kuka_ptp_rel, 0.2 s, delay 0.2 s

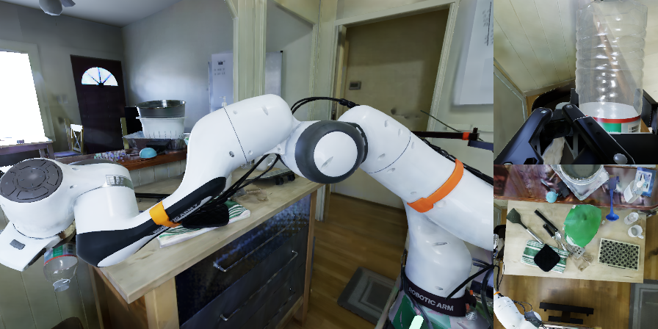R joints 43 55 9 -58 -60 126 -89, 674 570 61, 72 -11 -69, -21 -98 -6, 60. Camera -3 635 403, 66 -71 -26, -73 -68 0

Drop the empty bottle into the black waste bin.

PTP_REL {A1 1.73, A2 4.48, A3 -2.93, A4 3.05, A5 -3.14, A6 1.37, A7 2.46}
GRIP(20.2)
